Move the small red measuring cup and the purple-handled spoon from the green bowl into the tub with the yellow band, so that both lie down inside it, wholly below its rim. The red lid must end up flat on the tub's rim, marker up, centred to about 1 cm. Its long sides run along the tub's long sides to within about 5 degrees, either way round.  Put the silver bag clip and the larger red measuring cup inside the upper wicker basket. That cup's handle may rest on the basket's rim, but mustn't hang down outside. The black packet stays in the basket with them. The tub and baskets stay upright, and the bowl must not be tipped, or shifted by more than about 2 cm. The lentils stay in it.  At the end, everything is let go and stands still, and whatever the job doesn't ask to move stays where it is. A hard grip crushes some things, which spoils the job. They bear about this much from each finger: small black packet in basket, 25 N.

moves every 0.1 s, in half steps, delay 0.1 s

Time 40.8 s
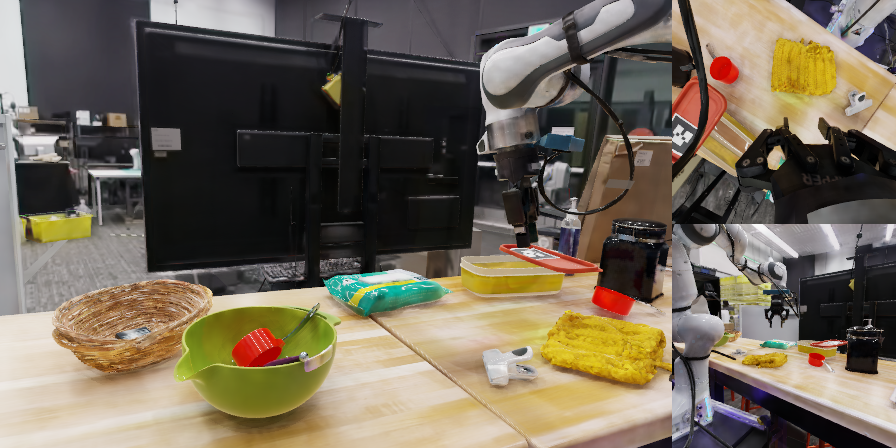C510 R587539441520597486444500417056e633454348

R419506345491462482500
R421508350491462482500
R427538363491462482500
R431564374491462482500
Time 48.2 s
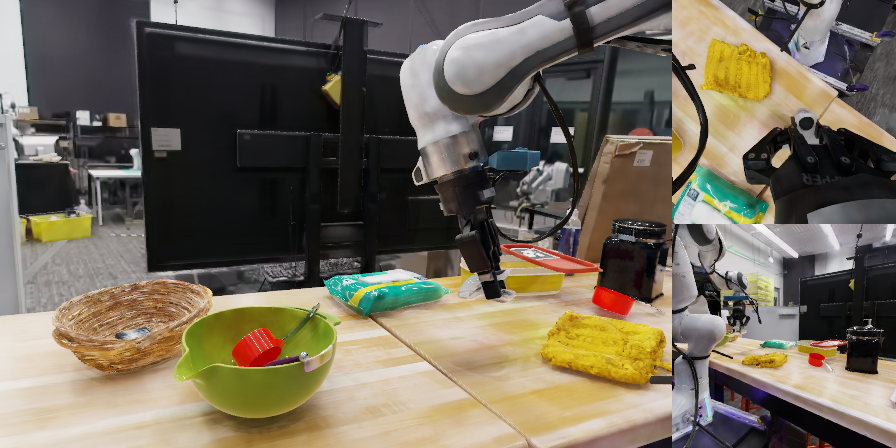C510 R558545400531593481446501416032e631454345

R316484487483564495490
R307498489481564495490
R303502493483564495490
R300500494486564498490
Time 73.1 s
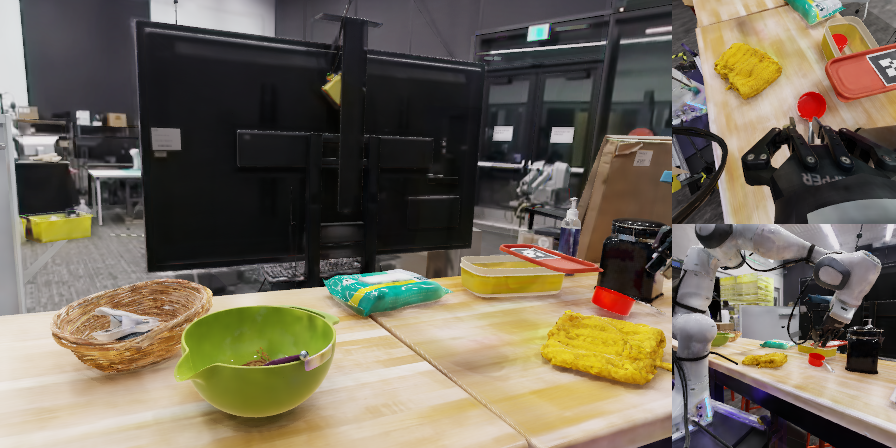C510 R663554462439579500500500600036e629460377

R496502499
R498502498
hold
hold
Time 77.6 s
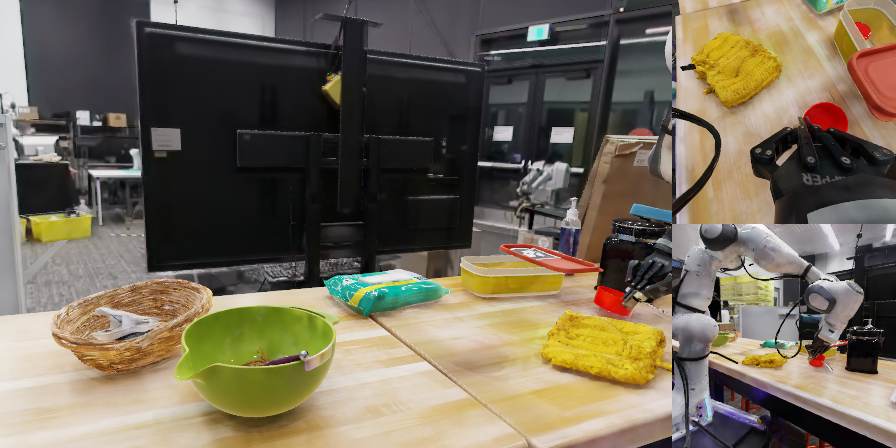C510 R649571462438579499498500600006e626460378

R484386461
R452350448500482500494
R419330438502464502494
R377342432502434502494
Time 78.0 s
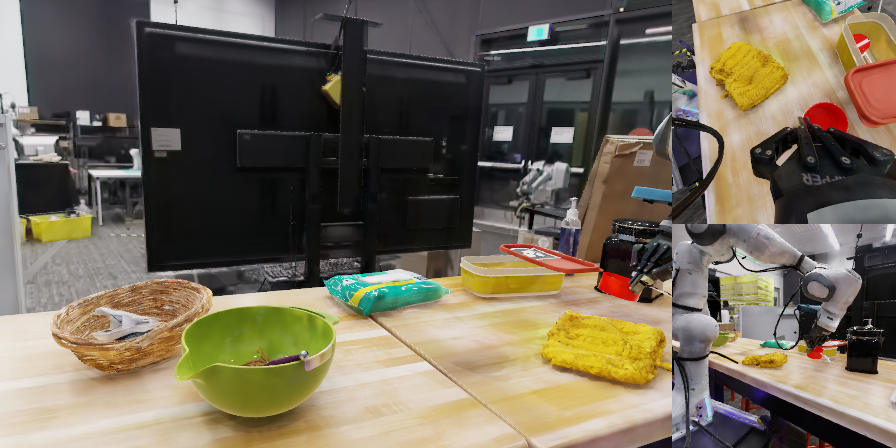C510 R646556457441580494490500599006e632457365

R353362432498414500494
R340390438497398493494
R339412446498388488494
R340438452498382486494
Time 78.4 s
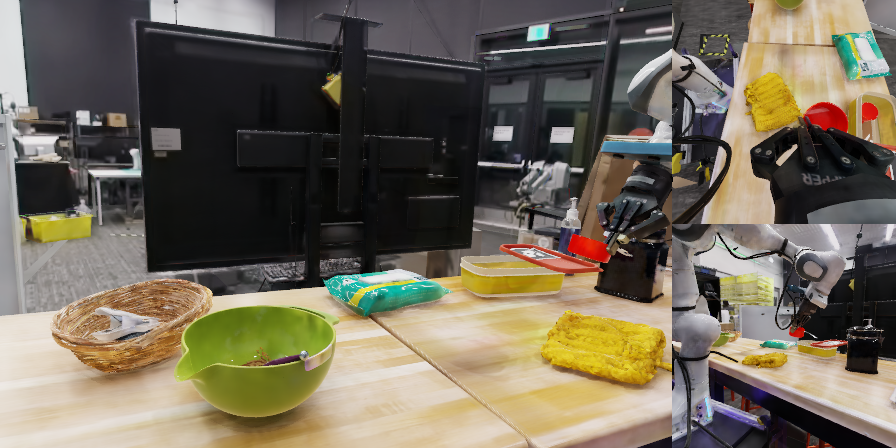C510 R625539449446580473453498588006e637455354

R343452457500380486494
R346470461500380486494
R347482468501382484494
R346490473503382484494
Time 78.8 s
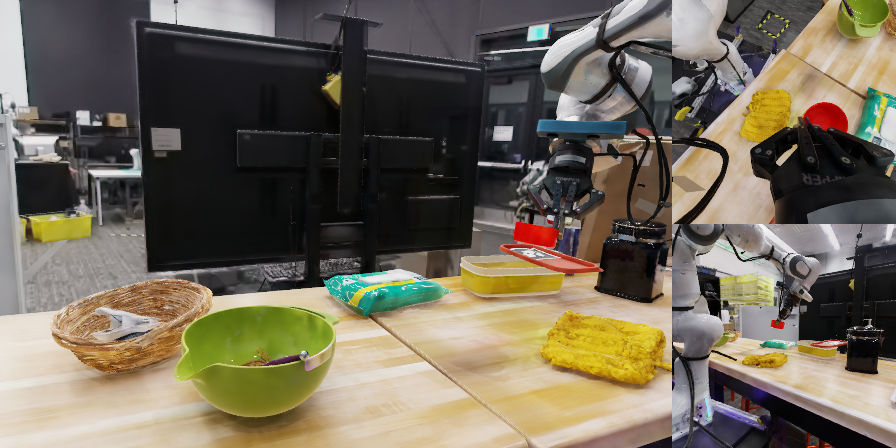C510 R598533442473583452411498546006e630455358

R346492477503382484494
R345492481504382486494
R345490483504382486494
R342488487506384489494
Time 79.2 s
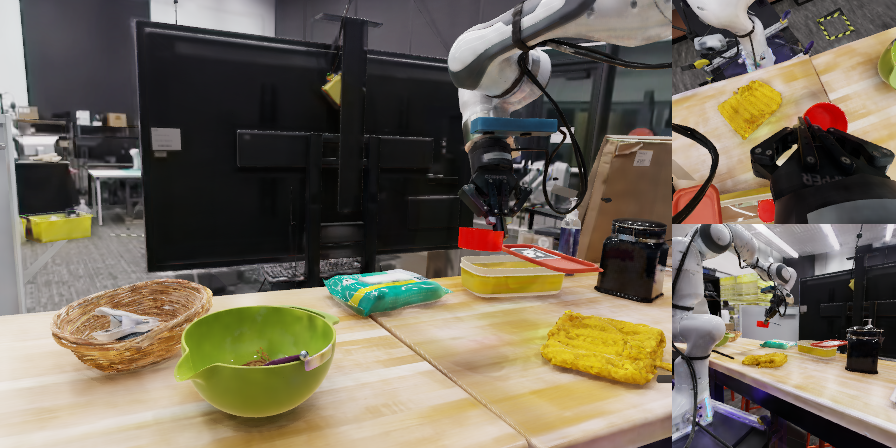C510 R571534436507587450401501488006e616456364

R340484489506384489494
R338484490508384489494
R335482492508384491494
R331482491508384491494
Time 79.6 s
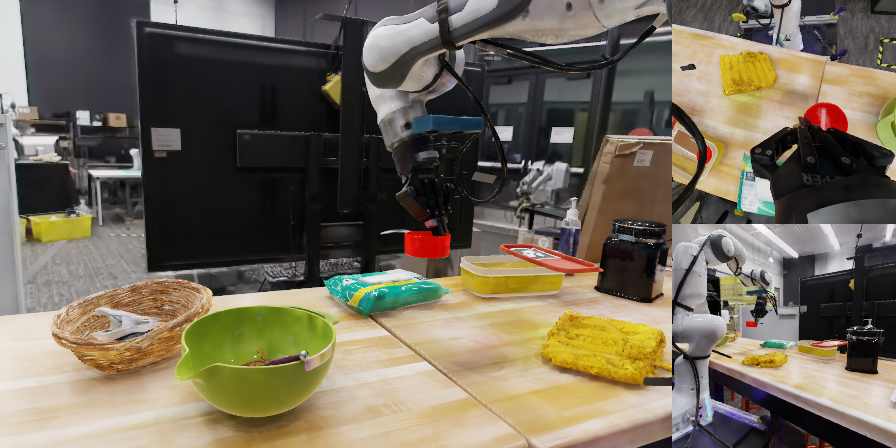C510 R545534431533589468425504434006e601459366

R329484495507386493494
R324484496509386495494
R318486497508386499494
R312488498510386502494
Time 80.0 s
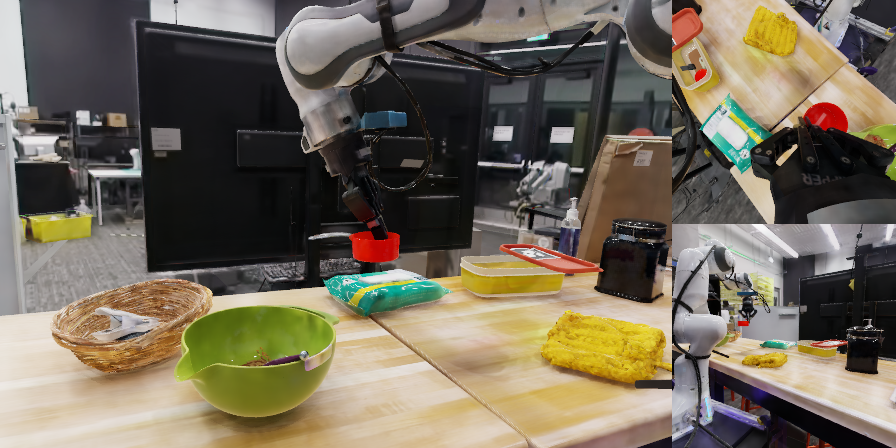C510 R519533427544590495474507404006e587464365

R310488498510386502494
R308488496508386503494
R307488493508386503494
R305488493505386505494
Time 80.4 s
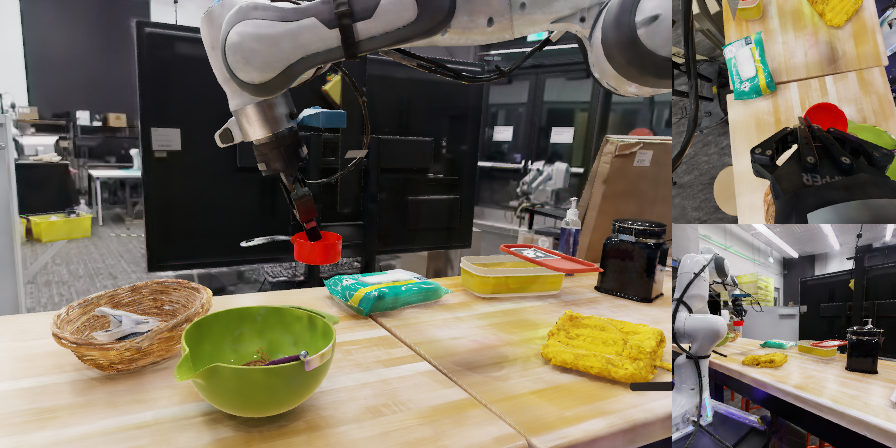C510 R491533424534591521532510406006e577469362

R305490491505386505494
R303492489505386505494
R304494487505386505494
R306506485507386505494
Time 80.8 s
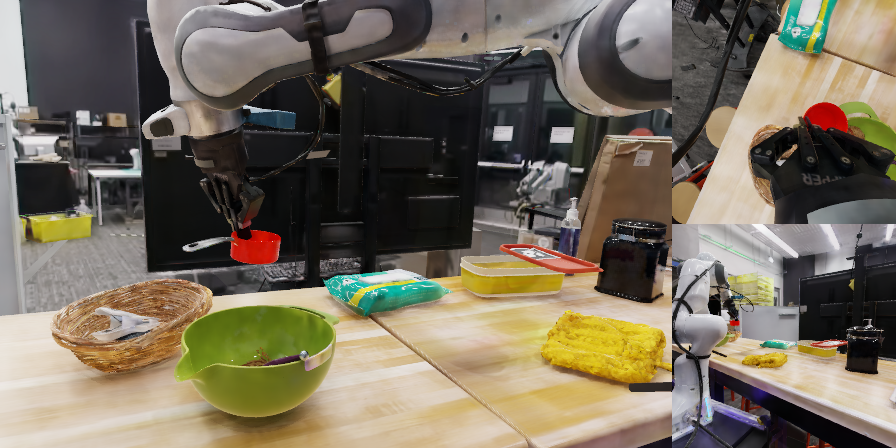C510 R460533420509593536583514445006e569475362

R308520488509388508494
R331530491509402508494
R353538495509414508494
R391530501509436506494
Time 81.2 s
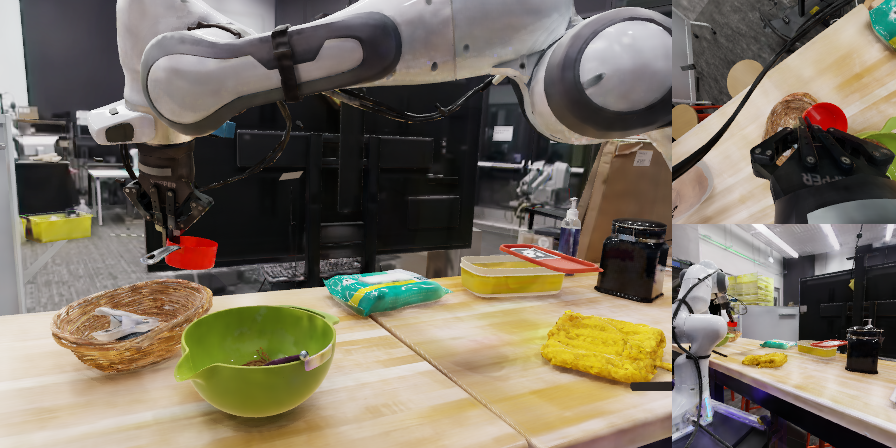C510 R435538416484592536598519495006e563482364

R419520501507454505494
R447506502506474503494
R466498499504486503494
R478494499504492501494
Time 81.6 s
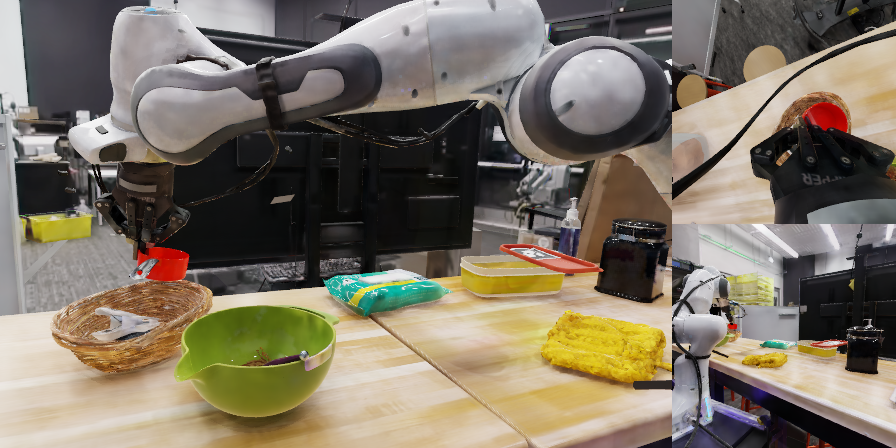C510 R427541416476591534597521512006e560486366

R482494497504494501494
R484496497
R484498497
R486500500
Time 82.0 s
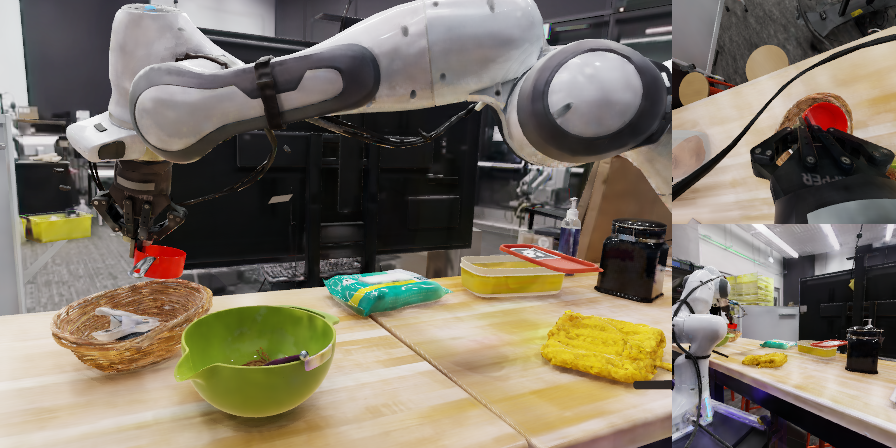C510 R426540416475591534597521514006e559487366

R490502500
R494502501
R498500498
hold
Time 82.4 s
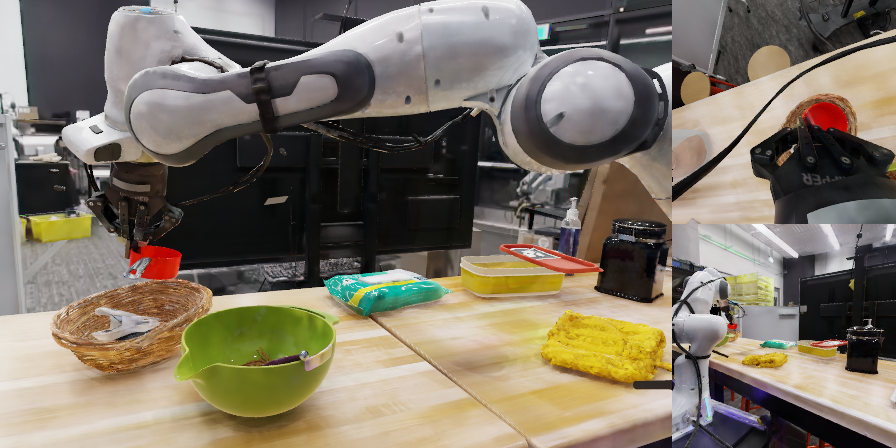C510 R424540416474590534596522515006e558488366

R504496499
R506498501
R508498501
R508500501
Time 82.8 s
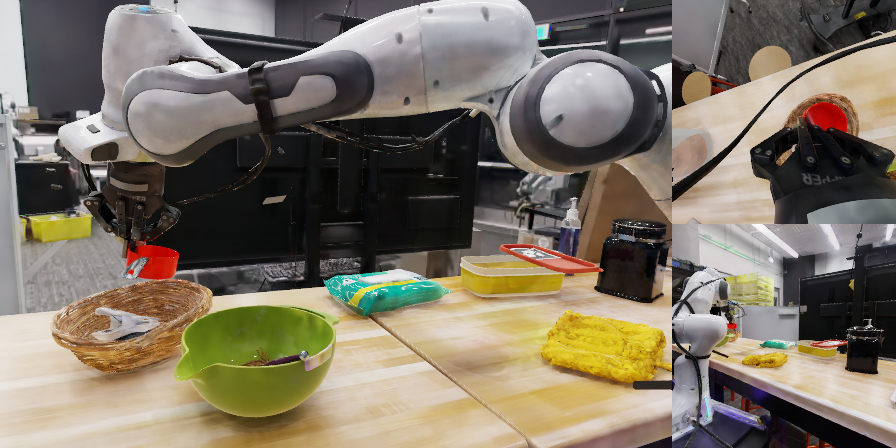C510 R424540416474590535596522516006e558489366

R508500501
R508500501
R506500501
R506500499
R504498499
R503498496
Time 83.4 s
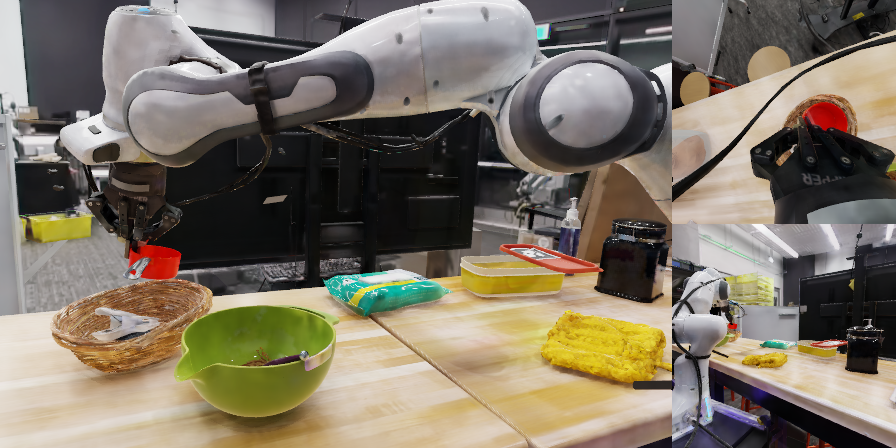C510 R424540416475590535597521515006e558489366

R502498498
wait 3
R504514499498500498494
R504530501497500493494
R504556501494500487494
R500578502492500485494
R489586502492498487494
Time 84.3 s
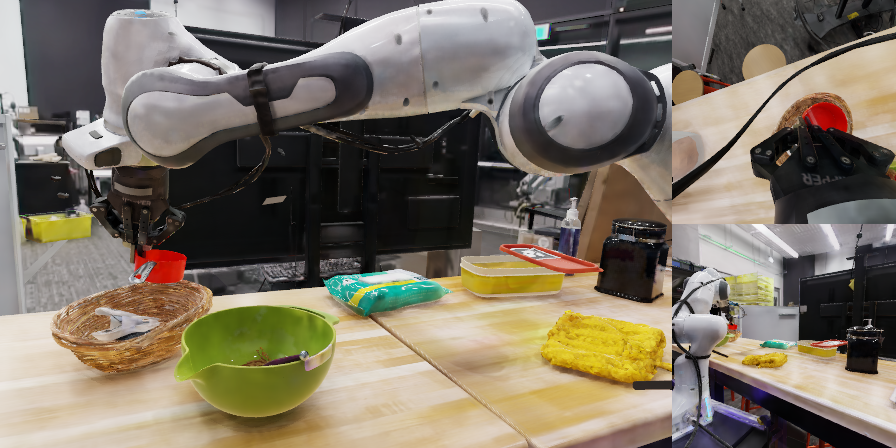C510 R427543416480592535598516514006e557490366

R482586501494498489494
R478570500493496493494
R478554499494496497494
R480538499
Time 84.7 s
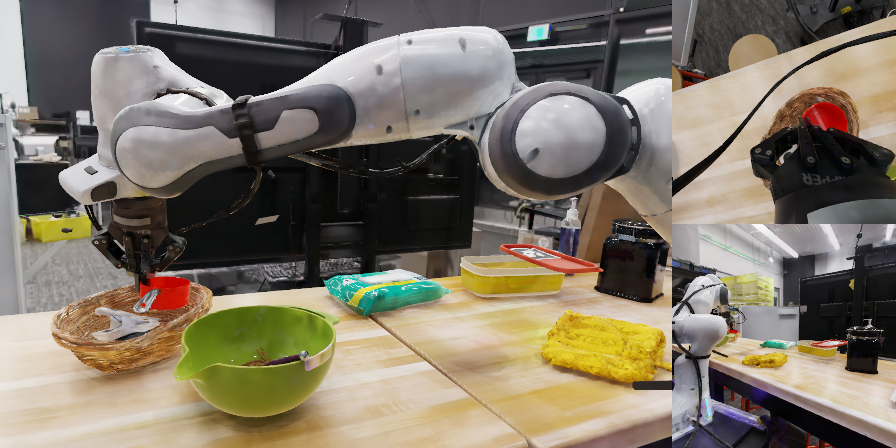C510 R428554417486593533599510513006e554495367

R484528497
R484518497
R484514497
R484512497
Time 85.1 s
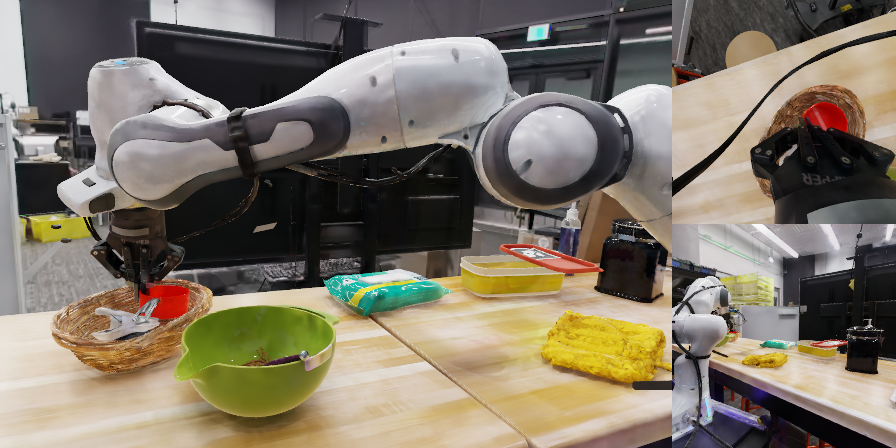C510 R427557417487594533599509513006e553497367

R484512497
R484512497497496504517
R484512497497496504518
R484510497497496504517
R484508499497498504507
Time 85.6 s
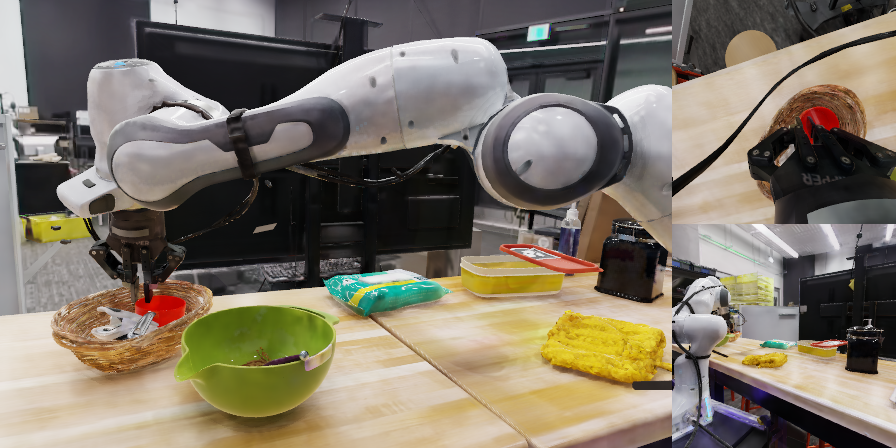C510 R427558417487594533599509513019e552498367

R486506500
R490504500
R494502501
hold
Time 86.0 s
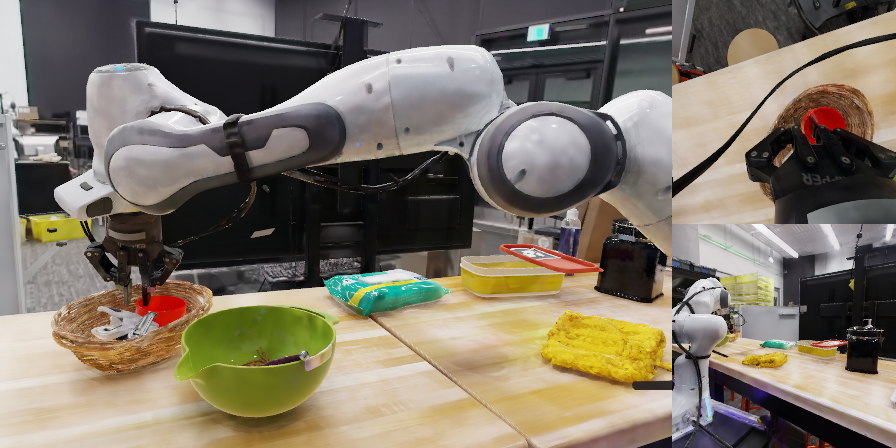C510 R425559416486594532598510514023e552499367

hold
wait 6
R502486500500500502500
R502474500
R507436497501498506500
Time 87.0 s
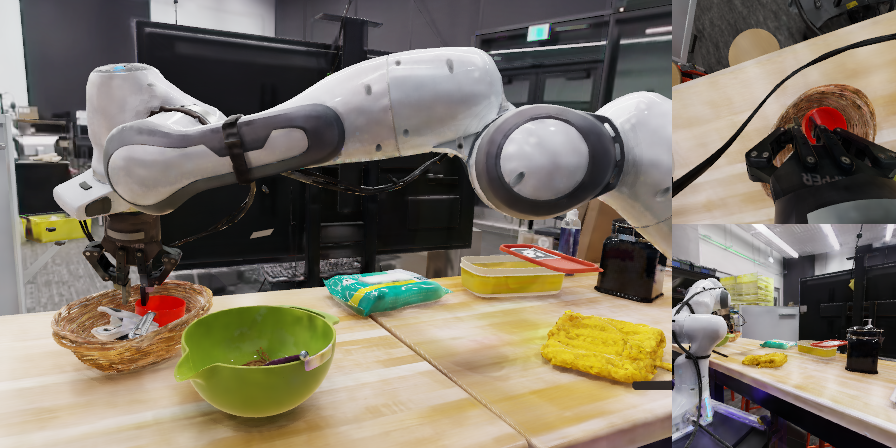C510 R425559416485594532598511514023e552499367

R511402496500496510500
R527388482499488508513
R545390471495482505513
R577426448488478498511
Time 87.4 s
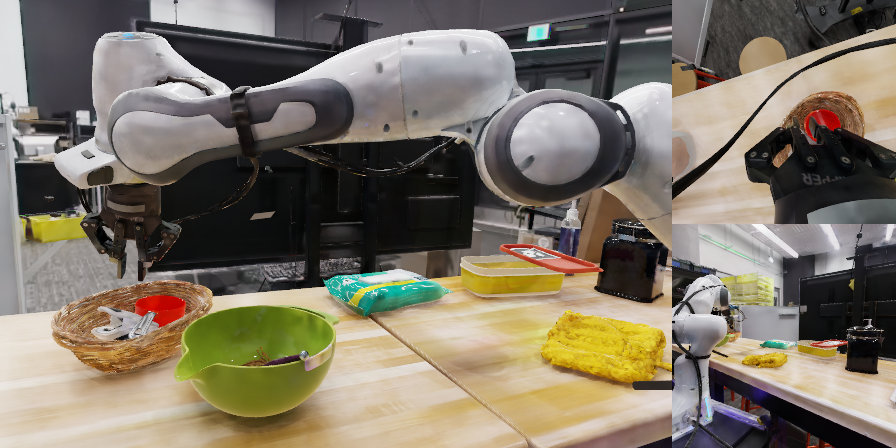C510 R424546416479593532597516517030e554495367

R602460429485474492500
R634488406484470485500
R659502390483466481500
R677508380483464477500
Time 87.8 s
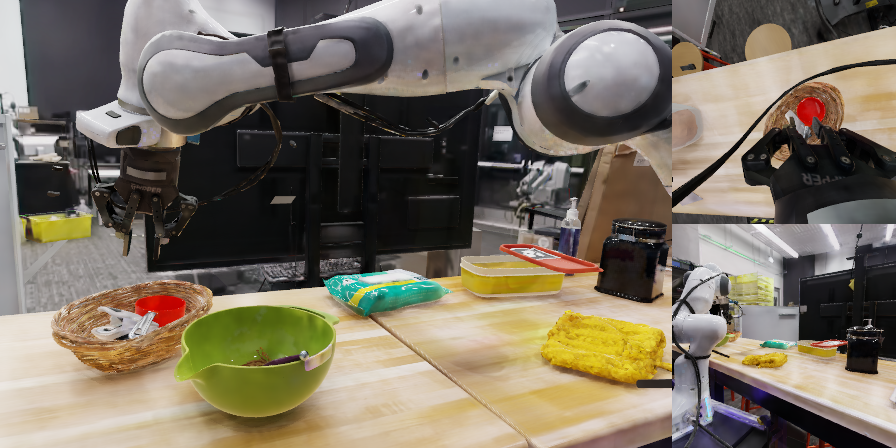C510 R432538408478595522595516529036e564481366

R688508376485462477500
R692508379487462478500
R695510381488462476500
R692510387490462476500
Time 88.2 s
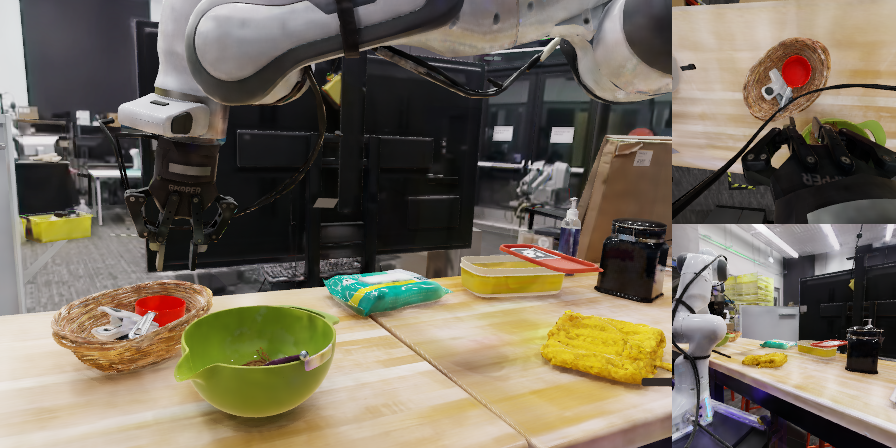C510 R452538391484598509589510545036e580467361

R692512391492462474500
R673510406494468475500
R655510419496472477500
R623508443499480482500
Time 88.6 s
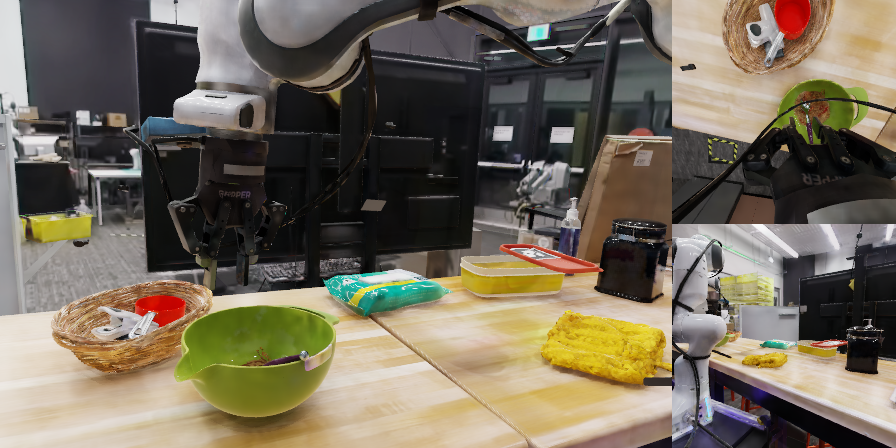C510 R472539376493600501579505561036e594459355

R597508461500486486500
R571508477500492490500
R555508486501496492500
R544508491501498494500
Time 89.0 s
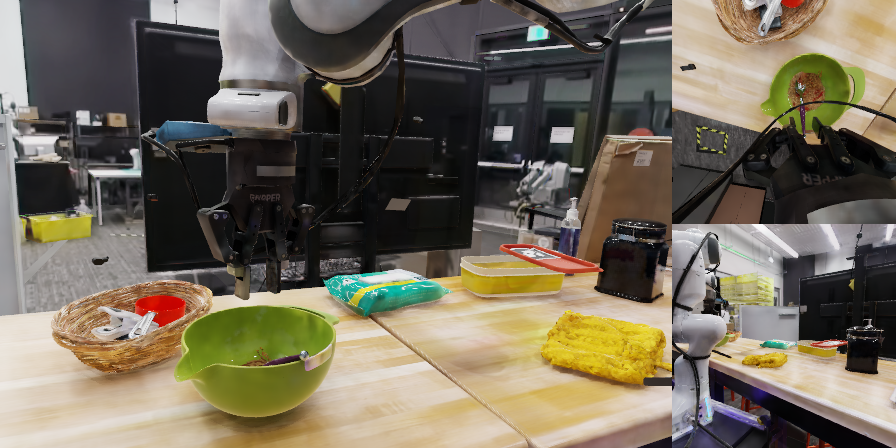C510 R481539370497600500575502566036e600457351

R539506494501500494500
R535504494
R535504495
R531502495
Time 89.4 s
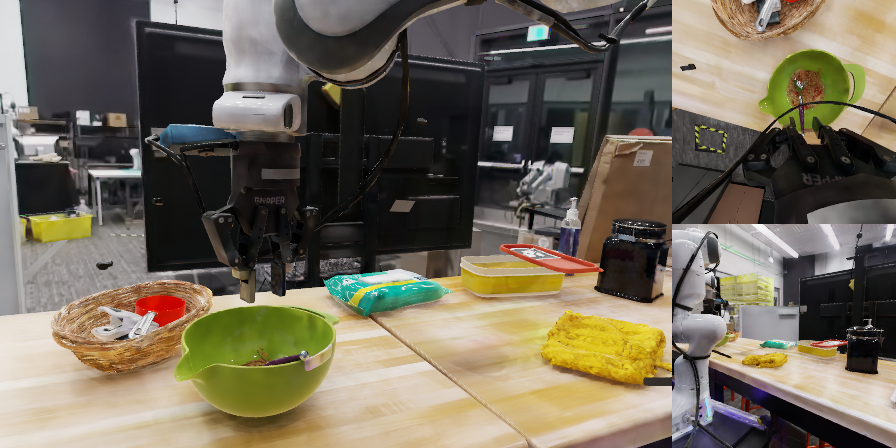C510 R483540370499600500575501566036e601456351

R523500498
R514498498
R504500499
hold
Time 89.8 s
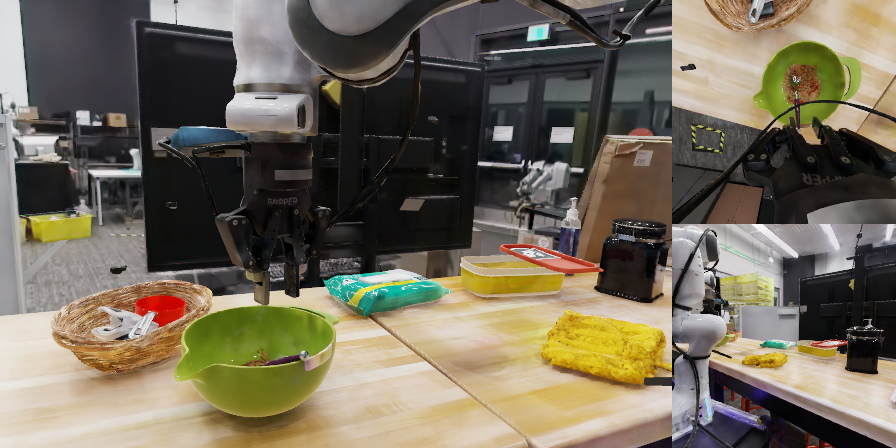C510 R487539369500600500575500566036e604456350

R496502501
R494502501
R494502501
R494502501
R494502499
R494502499
R494502499
R494502501
R494500501
R494500501
R494498501
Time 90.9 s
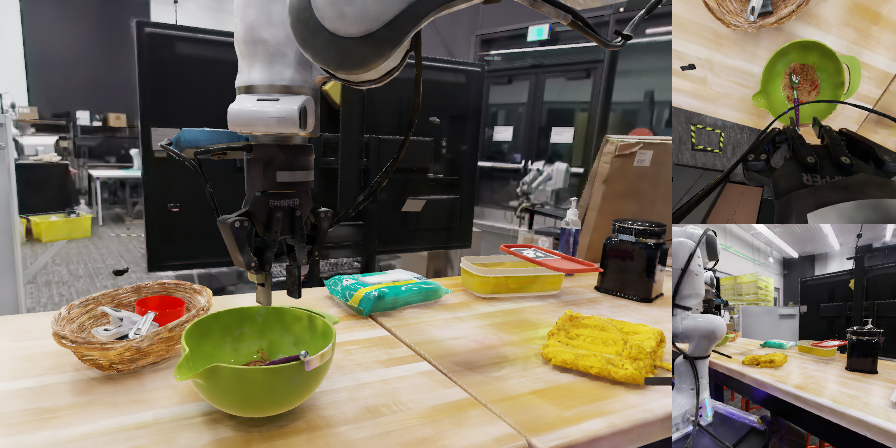C510 R487540369500600500575500566036e604456350

R494496501
R494496501
R496498501
hold
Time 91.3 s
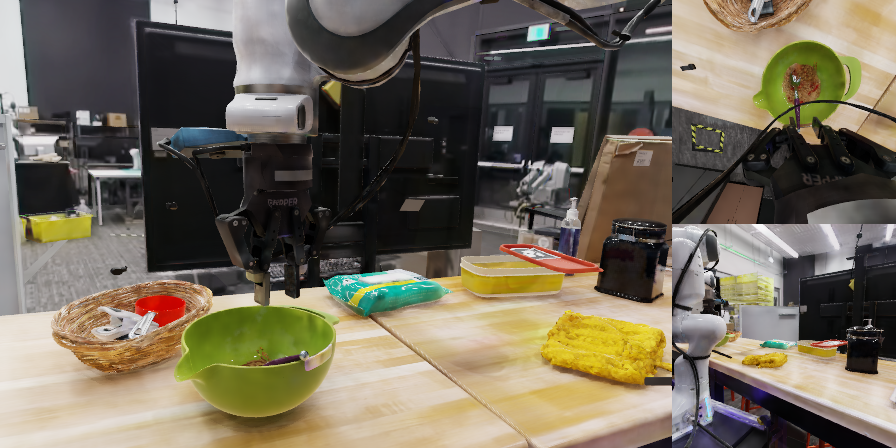C510 R486540369500600500575500566036e603456350

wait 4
R502510500500498500500
R502522500
R500552502500494500500
R500580502500492500500
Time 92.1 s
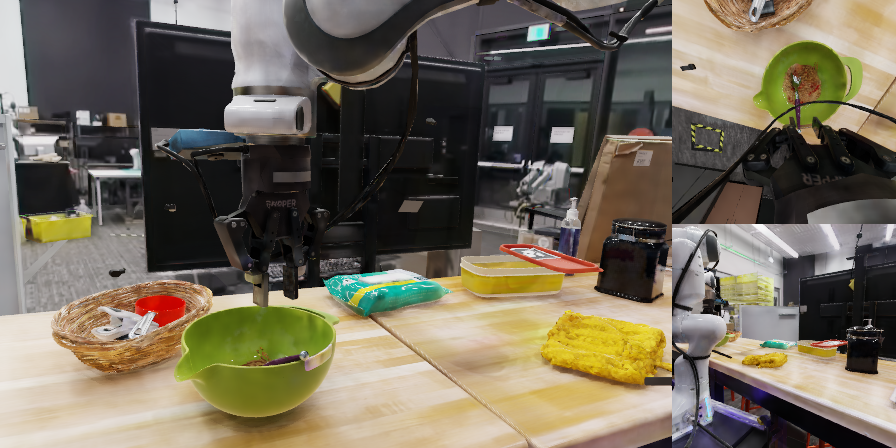C510 R486541369501600500574500567036e602456350

R500592502502492502500
R502592502502494502500
R504578503
R506566503
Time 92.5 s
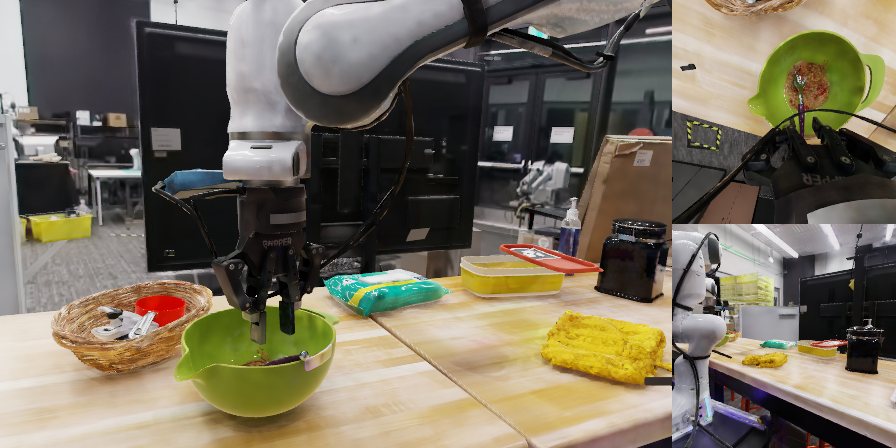C510 R485552369502600498572500569036e599457352

R505550505506498503500
R507538505506498503500
R507528505506498503500
R505524507508498503500
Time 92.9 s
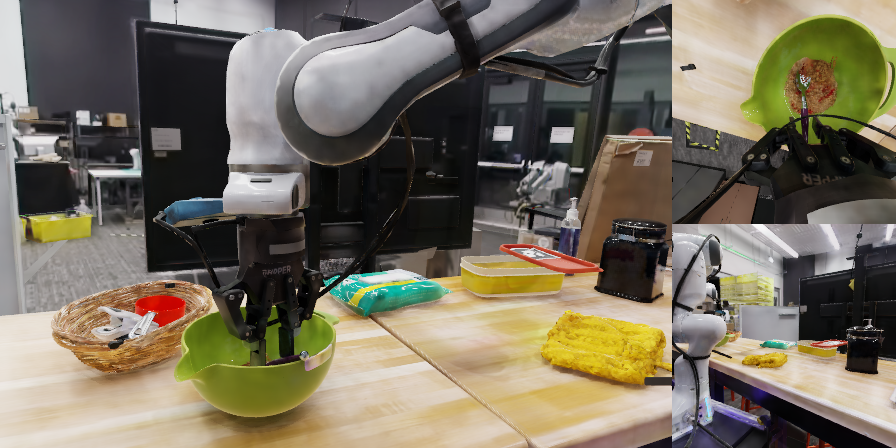C510 R485560369502600497572501569036e597458353

R505518507508498503500
R505514507508498503500
R505510507508498503500
R505508507508498503500
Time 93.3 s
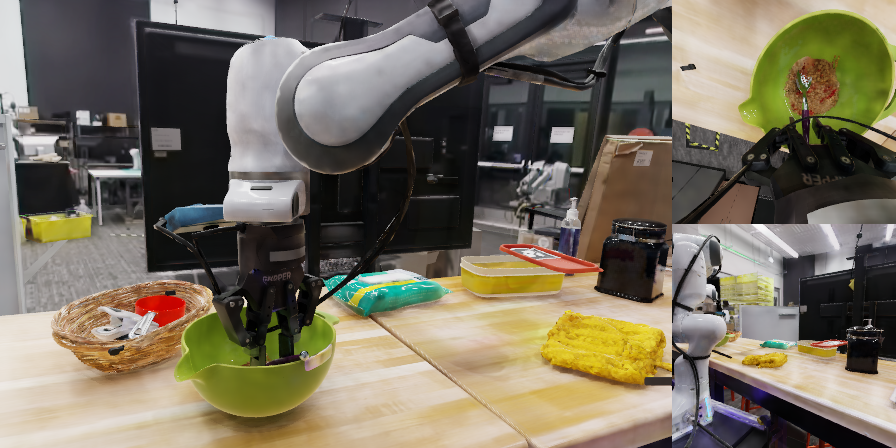C510 R485561369501600497572501569036e597458353

R507506505506498503500
R508502501
R508498501504500501464
R506494501502502500464
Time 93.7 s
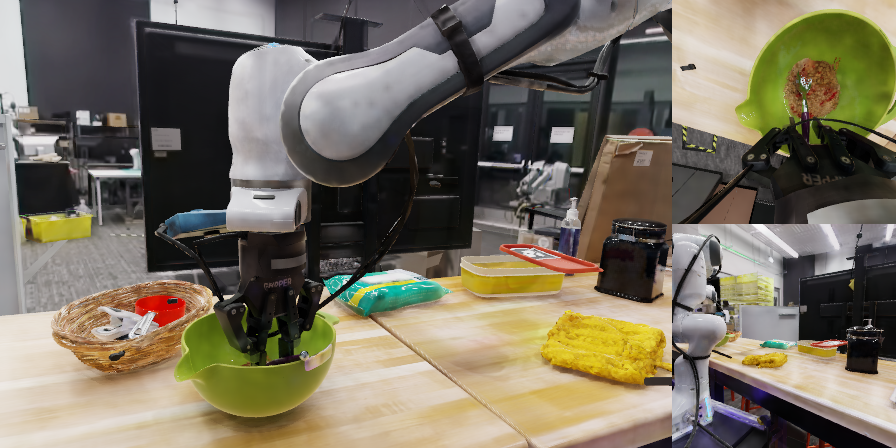C510 R485563370500600499571500571034e597458353

R506492501502502500467
R504494503500502500477
R502498500500502500485
R500500500500502500485
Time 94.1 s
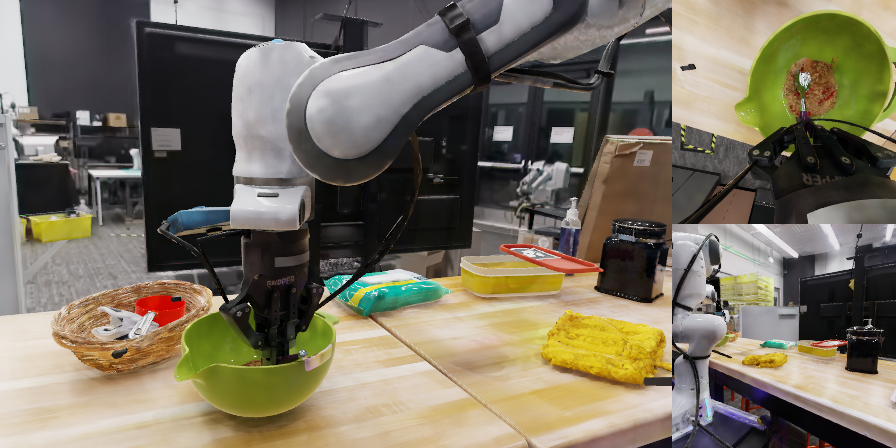C510 R486562370500600500571500571015e598457352

R500502498500502500485
hold
hold
hold
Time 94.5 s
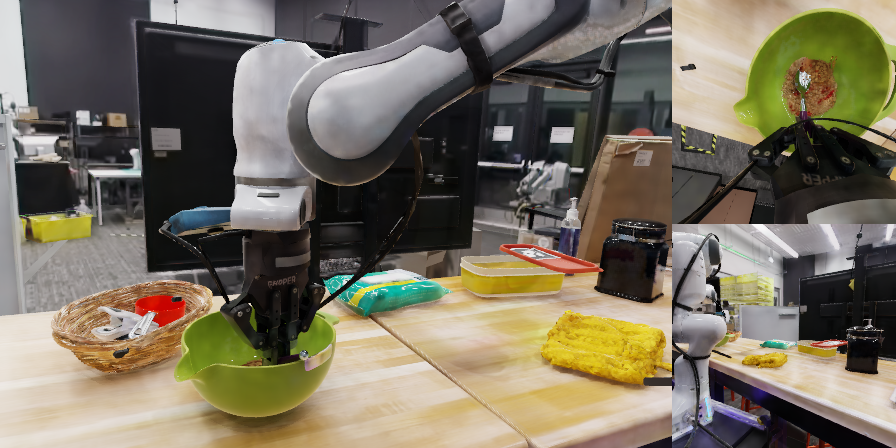C510 R486562370500600500571500570014e598457352

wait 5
R500484500
R500470500
R500426502
R500386500
R512354512498516498490
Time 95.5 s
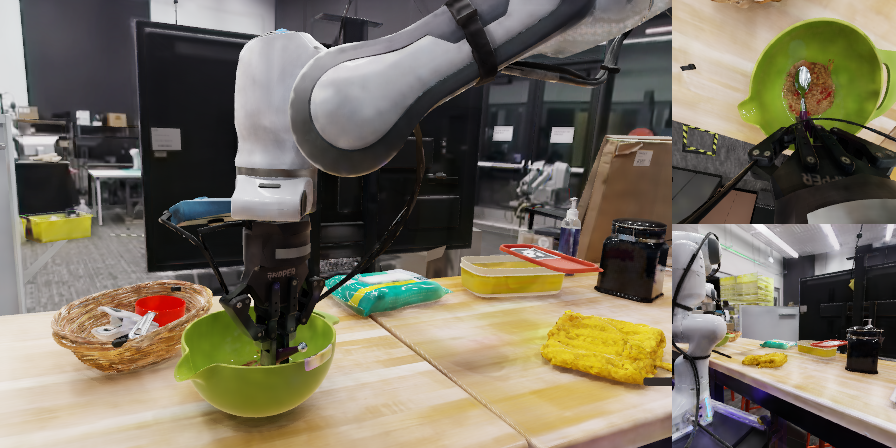C510 R486558370499600501572500570014e600457351

R523336522497530495490
R541362545494542497490
R555396559492548497490
R575442587492556497490
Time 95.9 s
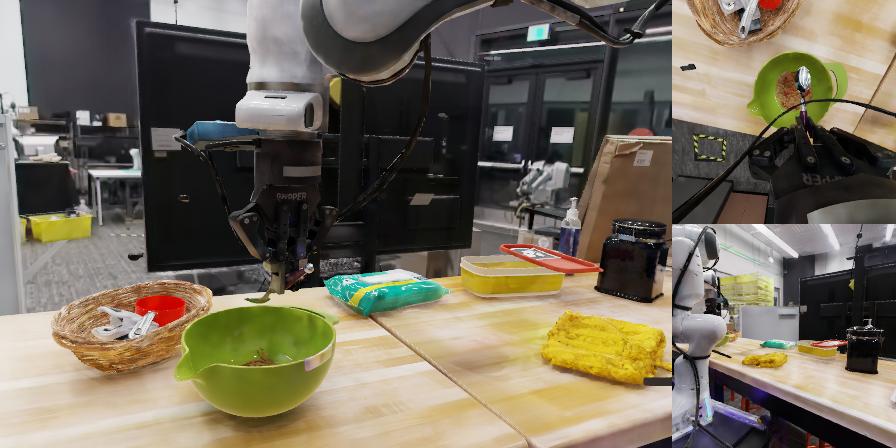C510 R489536376498600504581499559014e607455349

R592474608490560496490
R606494622490564496490
R615502628492566499490
R620502624492566499490
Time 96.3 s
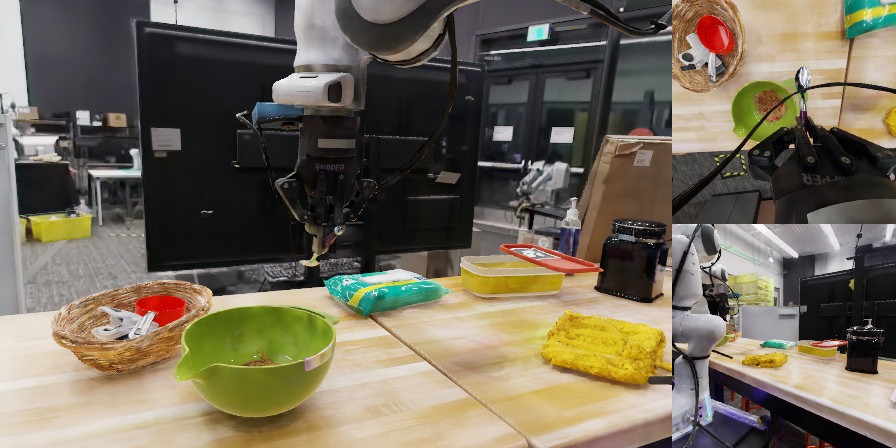C510 R501531395499600505595499532014e613454349

R618500622494566499490
R616498622494566499490
R616500624496568499490
R615500628496568499490
